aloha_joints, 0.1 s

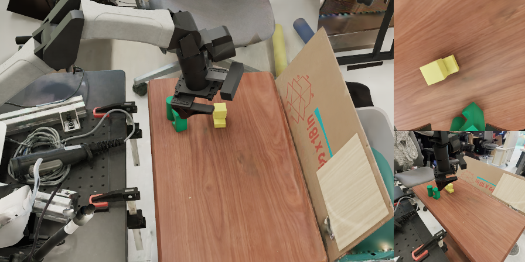R joints 11 147 128 -60 -2 35, 491 127 75, 19 8 -98, -39 -91 -15, 74. Camera 452 -809 1009, 4 67 -74, 100 -6 0
[0.189, 2.566, 2.242, -1.046, -0.042, 0.609, 1.00]

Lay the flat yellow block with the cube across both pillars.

[0.221, 2.511, 2.215, -0.905, 0.050, 0.399, 1.00]
